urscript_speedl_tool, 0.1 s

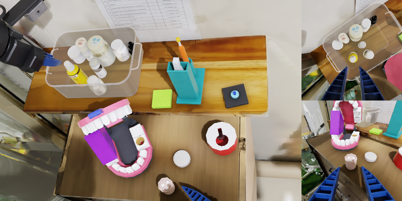R -154 721 150, -56 30 77, 81 0 59, 47. L -400 581 444, 23 94 27, 77 0 -64, 26. Camera 717, -25 85 46, 96 28 0

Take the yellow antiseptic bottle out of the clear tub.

speedl(in_tool([0.000, 0.000, 0.000, 0.00, 0.00, 0.00]), a=5) # right
rq_move(137) # right
speedl(in_tool([0.002, -0.005, 0.022, 0.05, -0.03, -0.03]), a=5) # left
rq_move(191) # left
